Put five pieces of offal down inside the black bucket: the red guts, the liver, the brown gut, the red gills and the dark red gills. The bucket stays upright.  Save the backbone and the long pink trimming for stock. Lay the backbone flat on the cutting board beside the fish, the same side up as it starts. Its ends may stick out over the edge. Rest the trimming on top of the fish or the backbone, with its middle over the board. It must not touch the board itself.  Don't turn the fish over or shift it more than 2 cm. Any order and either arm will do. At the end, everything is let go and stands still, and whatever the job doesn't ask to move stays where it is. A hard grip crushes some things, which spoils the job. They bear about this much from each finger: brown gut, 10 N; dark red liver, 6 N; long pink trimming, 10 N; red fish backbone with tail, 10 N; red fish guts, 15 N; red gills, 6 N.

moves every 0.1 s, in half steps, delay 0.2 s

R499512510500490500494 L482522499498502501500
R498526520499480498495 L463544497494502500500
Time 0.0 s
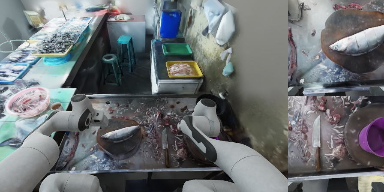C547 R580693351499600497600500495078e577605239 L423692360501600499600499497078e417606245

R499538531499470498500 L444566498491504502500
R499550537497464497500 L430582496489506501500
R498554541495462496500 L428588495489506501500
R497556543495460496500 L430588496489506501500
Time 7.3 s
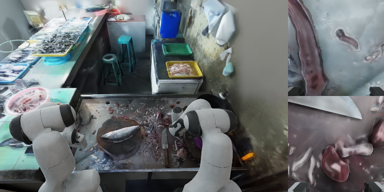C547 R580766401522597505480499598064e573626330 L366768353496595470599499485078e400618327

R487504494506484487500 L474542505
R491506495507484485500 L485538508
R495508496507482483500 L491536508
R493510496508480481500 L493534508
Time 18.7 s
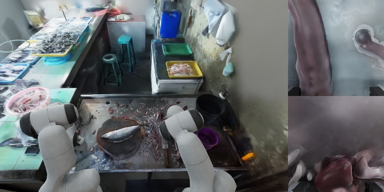C547 R582781400544587523452500588064e548642336 L363781354495595469599501488078e396628336

L523522499
L521522498
L500500500500500500500
hold
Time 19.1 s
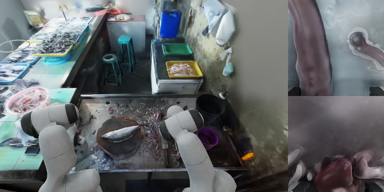C547 R582781400544587523452500588064e548642335 L364781354495595469599501488078e397628337

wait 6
R500498500500500500477
R500498500500500500477
R500498500500500500487
R501500498500500500505
R501504496
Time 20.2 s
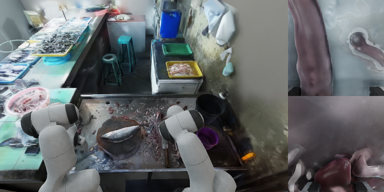C547 R582780401544587524452500588038e548642335 L364781354495595469599501488078e397628336

R501504496
R501504496
R503474497 L502492499
R505444497 L502482499
R505444497 L502482499
R509422498499504504500 L502472499
R513410500496506505500 L500464500
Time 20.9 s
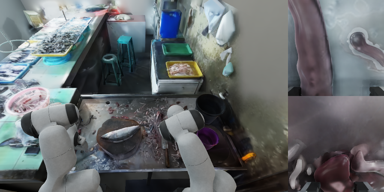C547 R582777401545586524453500588038e549639334 L364780354495595469599501488078e397627336

R517404499495508509500 L500460500
R520400502495520515500 L496456505
R525398501494528521500 L493452510
R521416500494526521500 L493458510
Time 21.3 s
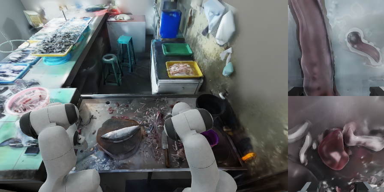C547 R585766403545586522457499590038e556630330 L364777354495595469599501488078e398625334

R527412502493530523500 L489450517
R534408506493534525500 L487442523
R537404509494538527500 L488452519
R540400514494538527500 L489464516
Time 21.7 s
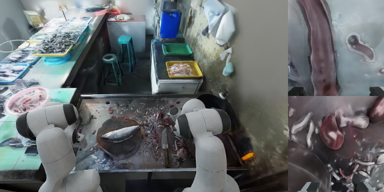C547 R590754405540591513473498596038e567621325 L364772356495595469599501489078e399622331

R533416516498528522500 L489478507
R530418519498528522500 L491488503
R529420521498530522500 L491494502
R525432520496526520500 L493496502
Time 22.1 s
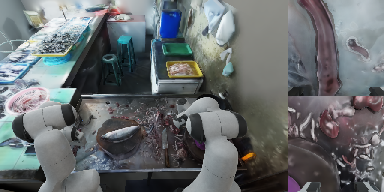C547 R597742407532595505492498600038e575615319 L363768358496595469599501489078e400619328

R530426524496526522500 L495498503
R534422527498530522500 L496498501
R528430525498524520500
R535428529498528522500
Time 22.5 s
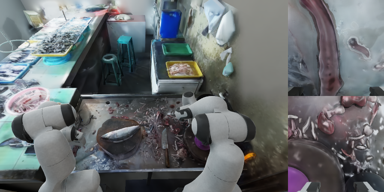C547 R601732409524597498509500600038e578613316 L362767358495595469599501488078e400619328

R540428533497532524500
R533442529498524520500
R542444535499526523500
R547446539499532525500
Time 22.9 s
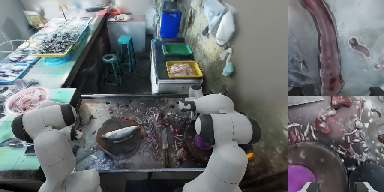C547 R608723412515599493525503597038e581612314 L362767358495595469599501488078e400619328

R537458536500524521500
R549464546499526523500
R557474555499530525500
R546484549500524521500
